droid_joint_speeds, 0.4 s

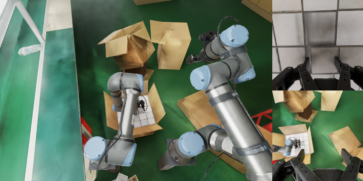R joints -72 -54 -111 -78 81 15, 375 -312 1162, 47 -1 -88, 0 -100 1, 88. L joints -100 -168 -101 1 90 70, 494 30 338, 3 0 -100, -99 -15 -3, 63. Camera -176 49 1725, 56 -3 -83, -5 -100 0

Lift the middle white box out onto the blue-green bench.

[0.00, 0.00, 0.00, 0.00, 0.00, 0.00, 0.00, 0.02, 0.01, 0.06, -0.17, -0.03, 0.02, 0.29]
